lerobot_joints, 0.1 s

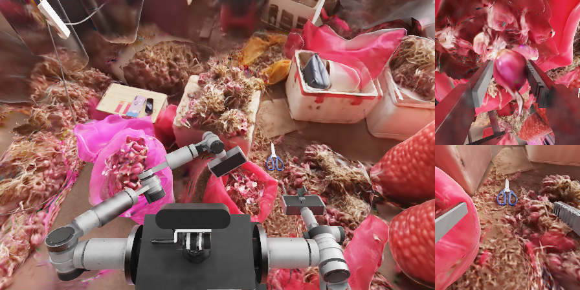R joints 66 -68 -67 -138 28 65 1, 320 -418 330, 79 -4 -61, -1 -100 5, 92. L joints -146 -126 150 -33 -59 72 -75, 374 -171 313, -21 -48 -85, 35 -85 39, 33. Camera -94 -40 1437, 50 -2 -86, -1 -100 2
{"right_j1.pos": 65.5, "right_j2.pos": -68.4, "right_j3.pos": -67.5, "right_j4.pos": -137.8, "right_j5.pos": 27.6, "right_j6.pos": 64.9, "right_j7.pos": 1.3, "right_grip.pos": 100, "left_j1.pos": -145.9, "left_j2.pos": -125.9, "left_j3.pos": 149.6, "left_j4.pos": -33.4, "left_j5.pos": -59.3, "left_j6.pos": 71.9, "left_j7.pos": -74.8, "left_grip.pos": 36}

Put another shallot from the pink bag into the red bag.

{"right_j1.pos": 65.5, "right_j2.pos": -68.4, "right_j3.pos": -67.5, "right_j4.pos": -137.8, "right_j5.pos": 27.6, "right_j6.pos": 64.9, "right_j7.pos": 1.3, "right_grip.pos": 100, "left_j1.pos": -144.3, "left_j2.pos": -126.1, "left_j3.pos": 152.8, "left_j4.pos": -29.9, "left_j5.pos": -60.5, "left_j6.pos": 66.9, "left_j7.pos": -79.5, "left_grip.pos": 0}
